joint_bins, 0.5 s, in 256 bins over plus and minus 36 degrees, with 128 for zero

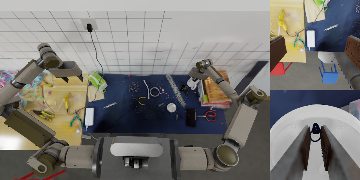R joints -16 51 -58 -95 -75 -146, 605 -509 80, 0 0 -100, -26 -97 0, 14. L joints -30 37 -103 -114 108 -57, 420 379 467, 1 -1 -100, 5 -100 1, 84. Camera 42 -3 1260, 37 1 -93, 1 -100 -1

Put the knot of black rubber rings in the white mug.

125 130 132 127 131 127 29 128 128 128 128 128 128 255
